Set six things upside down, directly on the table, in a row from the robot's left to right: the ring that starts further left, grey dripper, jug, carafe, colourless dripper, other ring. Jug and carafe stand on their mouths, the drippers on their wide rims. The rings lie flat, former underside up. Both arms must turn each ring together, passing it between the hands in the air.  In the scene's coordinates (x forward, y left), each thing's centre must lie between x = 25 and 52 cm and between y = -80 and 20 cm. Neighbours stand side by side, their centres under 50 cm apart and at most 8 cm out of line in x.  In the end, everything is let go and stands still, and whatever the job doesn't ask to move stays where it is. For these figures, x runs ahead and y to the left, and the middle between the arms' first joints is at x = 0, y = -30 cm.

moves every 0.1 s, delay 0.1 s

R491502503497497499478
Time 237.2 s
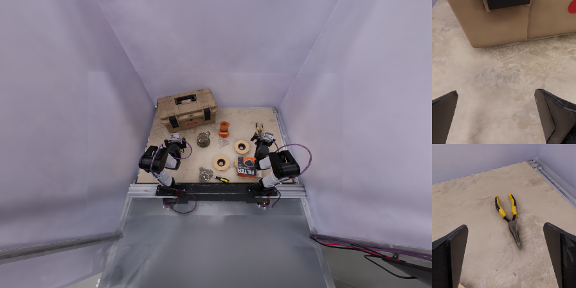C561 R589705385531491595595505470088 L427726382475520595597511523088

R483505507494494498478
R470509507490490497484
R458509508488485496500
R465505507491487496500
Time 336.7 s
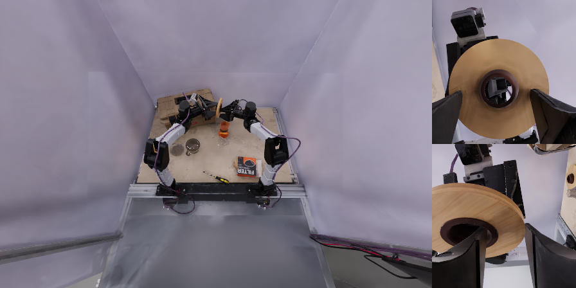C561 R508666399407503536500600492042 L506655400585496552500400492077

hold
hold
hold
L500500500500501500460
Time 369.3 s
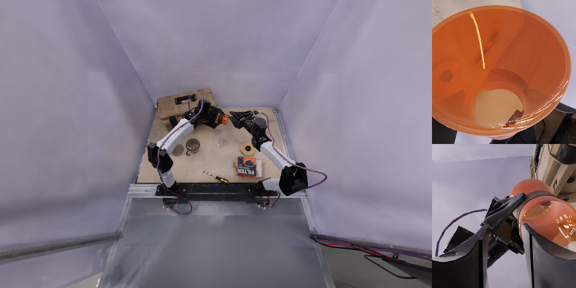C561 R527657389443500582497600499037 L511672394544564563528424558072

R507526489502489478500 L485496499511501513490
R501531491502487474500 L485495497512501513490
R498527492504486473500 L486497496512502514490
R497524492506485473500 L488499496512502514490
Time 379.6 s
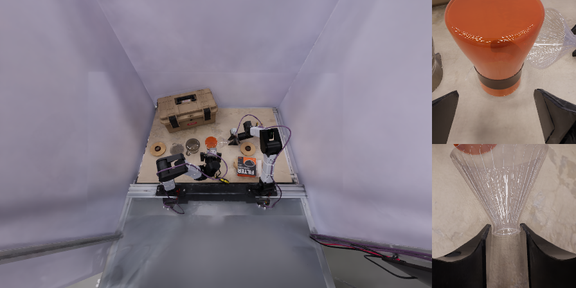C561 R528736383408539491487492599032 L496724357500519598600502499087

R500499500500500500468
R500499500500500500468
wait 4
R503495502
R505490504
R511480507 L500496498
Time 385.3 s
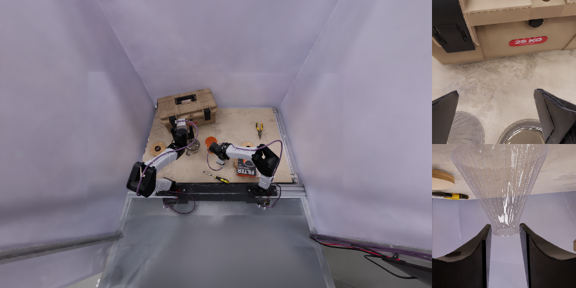C561 R529723370524577559408499539032 L447703388482534592598501518087

R507510496499500496490 L499498501
R507510496498500497490
R507510496498500497490
R507509496498500497490
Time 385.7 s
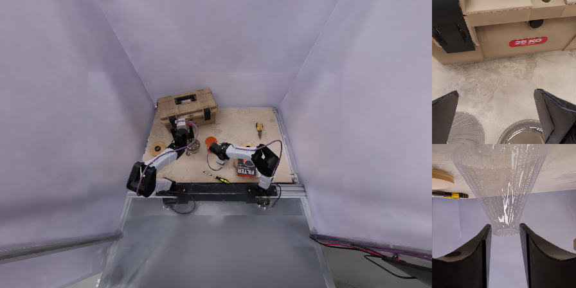C561 R529723370525576560408499539032 L447703388482534592598501519087

R506508496497500497490
R505507496497500497490
R504507496497500497490
R504507496496499497490
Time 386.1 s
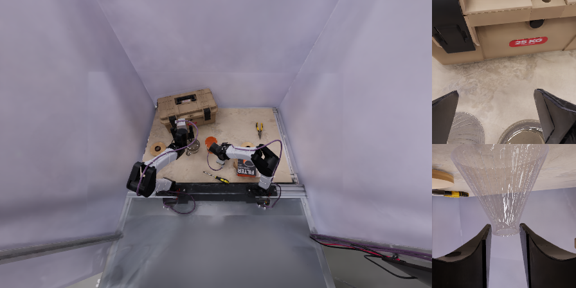C561 R530723371525575561408498540032 L447703388482534592598501519087

R504507496496499498490
R504507495496499498490
R504507495496499498490
R503507495496499498490
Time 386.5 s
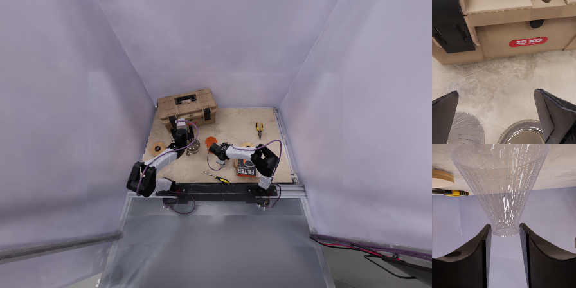C561 R530723371526575562408499540032 L447703388482534592598501519087

R504507495495499498490
R504507495496499498490
R504507495496499498524
R503507495496499498524
R503507495495499498523
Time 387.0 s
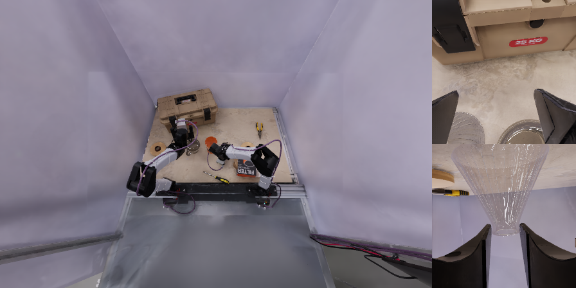C561 R530725370526576560408500540042 L447703388482534592598501519087

R499495502
R497488505503500501500
R496486506505500502500
R495486506505500502500
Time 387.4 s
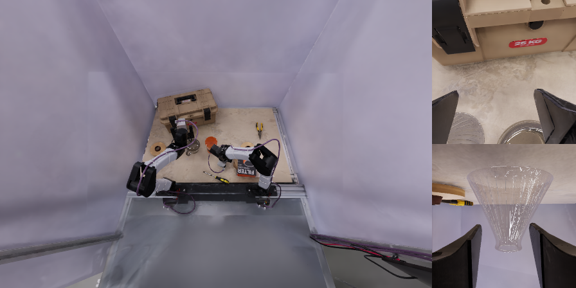C561 R532729368527579555408505539055 L447703388482534592598500519087

R495483504504500502500
R494479502504500502500
R493472498504500502500
R494469493504500501500
R496464486503500501500 L499499499
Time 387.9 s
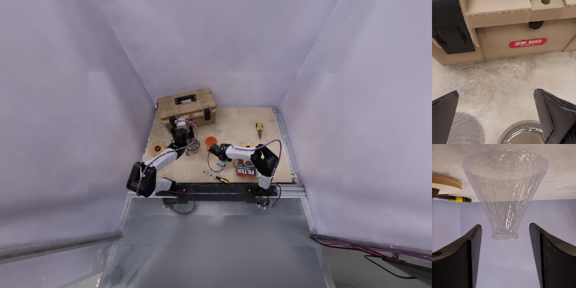C561 R530725368526579556408504538055 L447703388482534592598500519087

R501461483503501501500 L499497498
R503455487503502501500 L496493497500502500500
R504452493503503500500 L494488495500504500500
R503457498503503499500 L494487494499505499500
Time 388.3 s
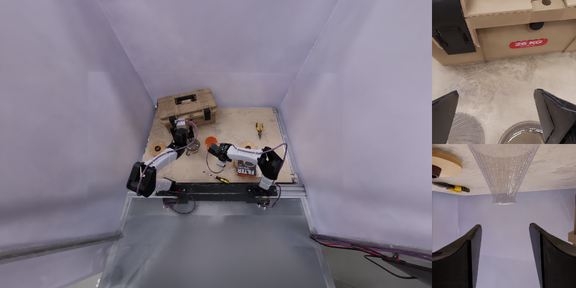C561 R529714364524578557407502536055 L446702388482534592598500519087

R502463499502503499500 L497486494499506499500
R503471499501502498500 L501489495499507500500
R502474499 L502495494498507501500
R501477500 L502498494497506501500
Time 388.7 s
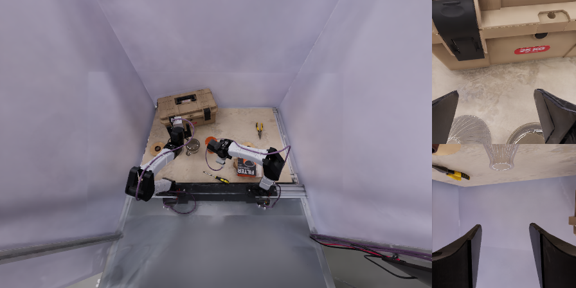C561 R528703364525578557407502538055 L443698388483533593598499518087

R501481500 L503497494498506500500
R502484500 L503496495499505500500
R501486500 L503495495499505500500
R501487501 L502495496499504500500
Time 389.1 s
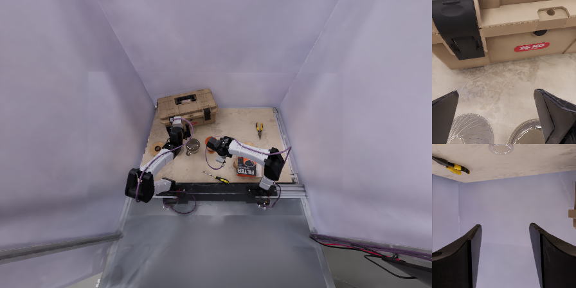C561 R528698364525578557407503537055 L443697387486534593599499516087

R500487501502502500500 L502496496499504500500
R500488501502502500500 L502496496500504500500
R500489502502502500500 L503496496500504500500
R501493501502502500500 L503496496500504500500
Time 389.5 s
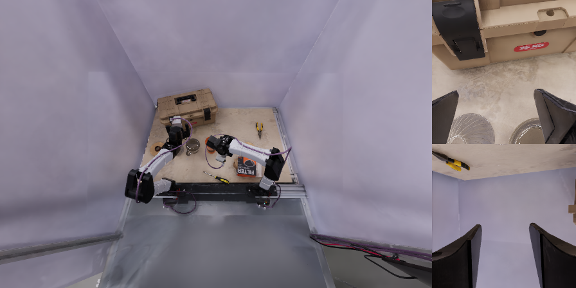C561 R528695364525578557407503537055 L442697387487534593599499515087

R500497501502502500500 L503498496499503500500
R501499501502502500500 L503498496499503501500
R500499502503502501500 L503498496499503501500
R500499502503502501500 L503497497500503500500
